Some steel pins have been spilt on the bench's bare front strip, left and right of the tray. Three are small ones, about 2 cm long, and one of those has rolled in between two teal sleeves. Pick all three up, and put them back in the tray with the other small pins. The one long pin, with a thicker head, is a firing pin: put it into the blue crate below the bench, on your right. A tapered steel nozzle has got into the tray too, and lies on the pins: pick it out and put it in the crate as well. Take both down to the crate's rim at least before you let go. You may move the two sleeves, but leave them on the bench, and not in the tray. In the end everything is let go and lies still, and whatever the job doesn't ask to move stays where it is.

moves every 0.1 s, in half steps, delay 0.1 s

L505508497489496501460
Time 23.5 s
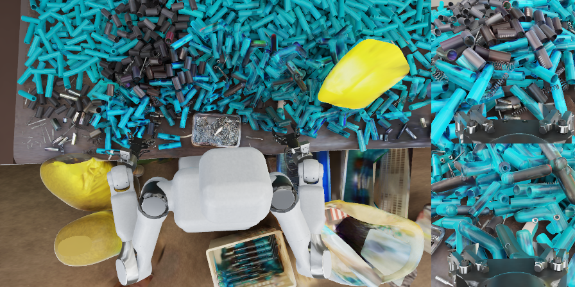C583 R584816313475560575595502531088e595759166 L423811309521557579597499475088e426766161

L509514496479492502460
L521514499468492504460e333408542
L527518499460488504460e236322596
L534544480444490508464e224304663
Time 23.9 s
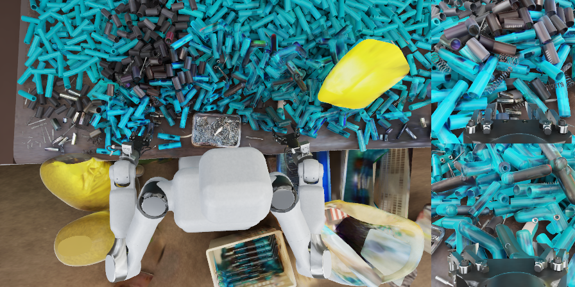C583 R584816313475560575595502531088e595759166 L423813310513570571599496485034e409758170

L539554471436488507477e262338721
L536558466430492512492e307370759
L531558463428494514500e353380783
L515558459431510518500e402392763
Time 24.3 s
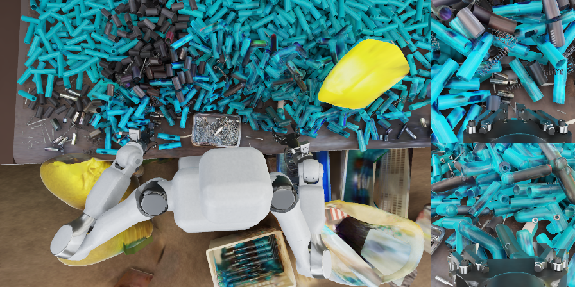C583 R584816313475560575595502531088e595759166 L430821307509589545600493493011e377735199

L499554458436522522500e443400741
L483542471457536520500e484380682
L476534475476544512500
L454532463480552511500e530336602
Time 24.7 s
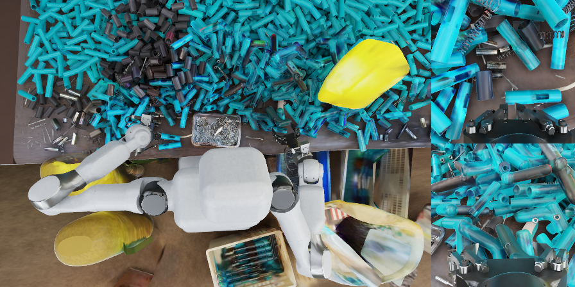C583 R584816313475560575595502531088e595759166 L433830301506599515597498476011e369715235

L431530456484556514500e539342585
L423526456486554515500e539382556
L442524461489548511500
L465522468490546506500
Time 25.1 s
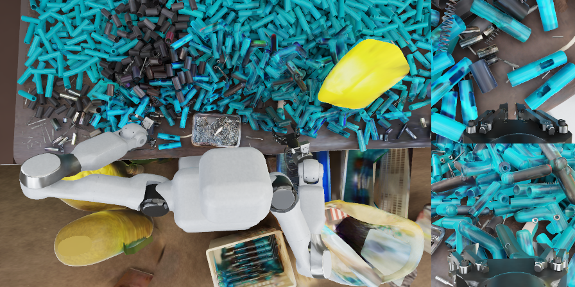C583 R584816313475560575595502531088e595759166 L423835294503600505580501440011e375694250

L470522467490544506500e542442567
L474518474493532504500e548442575
L477514477493524504500
L487508486495510503500
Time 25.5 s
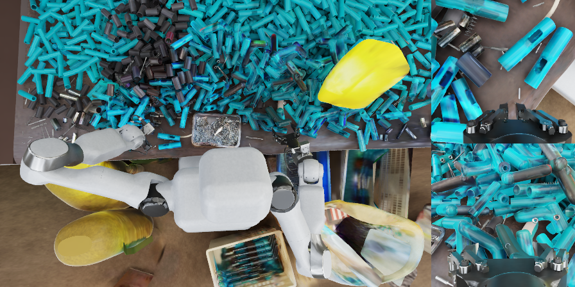C583 R584816313475560575595502531088e595759166 L419838290501600500562499422011e381686259

L495502495e510492515
Le508492510
hold
hold
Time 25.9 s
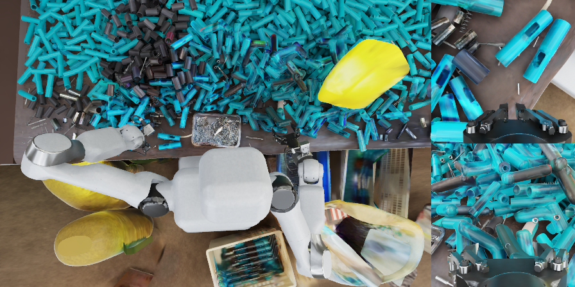C583 R584816313475560575595502531088e595759166 L419838289500600499562499421011e382686262

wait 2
L523520498500498500500
L547540496500494500500
L541530493e516522556
L520524495e531498560
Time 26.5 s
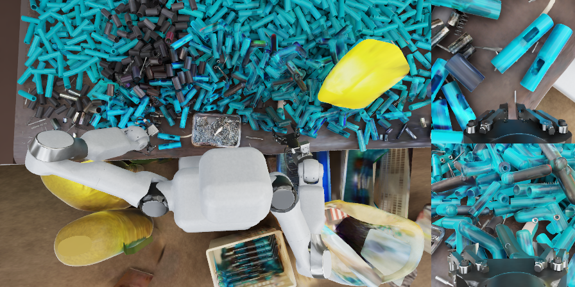C583 R584816313475560575595502531088e595759166 L423843289500600499564500423011e382691266

L500526500
L497524497
L500516500e522500535
L501510502e527492538
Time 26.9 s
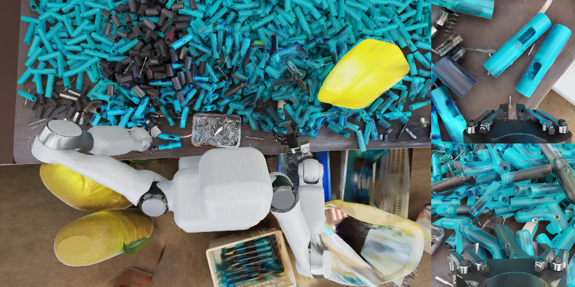C583 R584816313475560575595502531088e595759166 L425848289501600499564499423011e386692274

L496508499
L498506499500500500489
L499502502500500500489
L499500502500500500495
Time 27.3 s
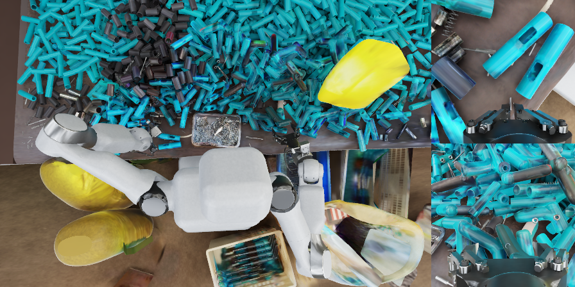C583 R584816313475560575595502531088e595759166 L424849288500600499564499423001e388691278

hold
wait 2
L500484500
L500468500
L502438501e525432478
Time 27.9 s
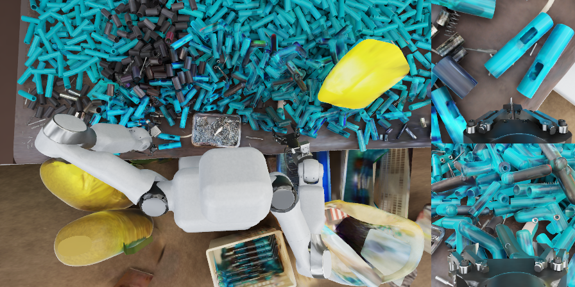C583 R584816313475560575595502531088e595759166 L424846289500600499564499423001e389687276

L502418501e536410466
L501446502
L500482500
L501498496
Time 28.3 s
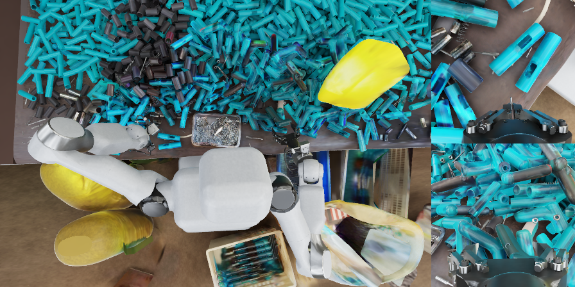C583 R584816313475560575595502531088e595759166 L424836289500600499564499423002e393678272

hold
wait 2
L522484504500504500499
L541468511500508500499
L582474526502512499499
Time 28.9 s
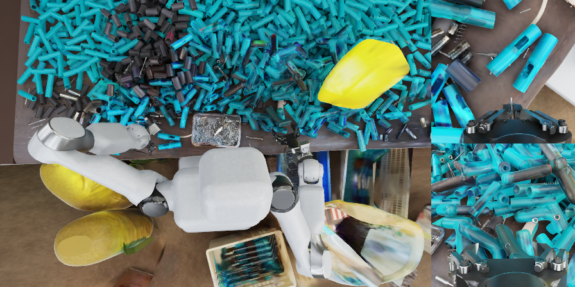C583 R584816313475560575595502531088e595759166 L428833289500600499562499422002e396676275

L608486536502512499499e563498579
L625496536501514498499e587504600
L622502537500516500499
L622504537500514500499
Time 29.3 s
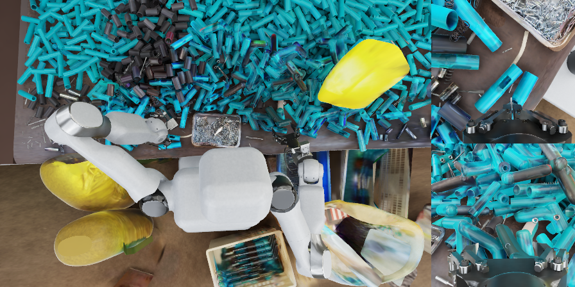C583 R584816313475560575595502531088e595759166 L450831296500600499556499417002e410676288

L624502540501514498499
L625502542502514499499e609508565
L625502544502514499499e611510557
L618520545502514501499
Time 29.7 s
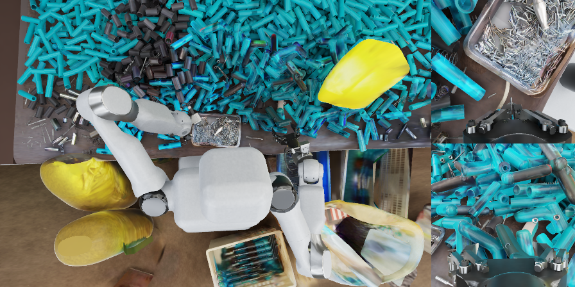C583 R584816313475560575595502531088e595759166 L475831303500600499549499413002e428680302

L613536541502512501499
L574546526501508498499e542564545
L538546514e506564533
L509530505500500500514
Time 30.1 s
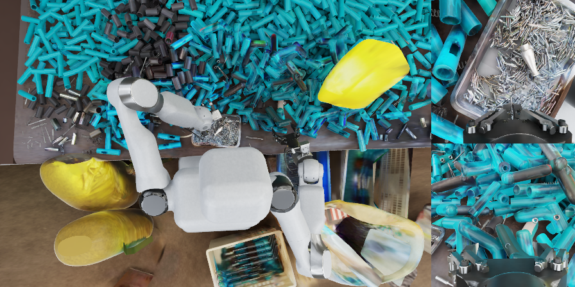C583 R584816313475560575595502531088e595759166 L490838308500600499543499410002e440687310

L505510504500500500510
L503500505502500501507
L501500504
hold
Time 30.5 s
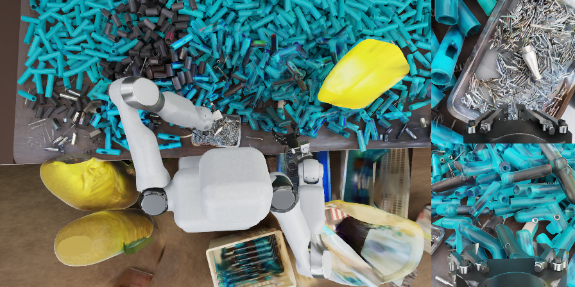C583 R584816313475560575595502531088e595759166 L491841309500600499543499410011e440690311

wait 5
L490480497500504500506
L479458494500506500506
L446450485500510500500
L418456476500516500500
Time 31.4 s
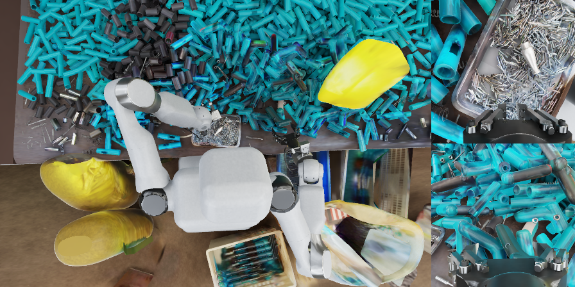C583 R584816313475560575595502531088e595759166 L486834308500600500539500408016e435685307

L397476466498514501492
L394492463498514501492e454456454
L392500462498512501494e468456456
L386500463499512502500
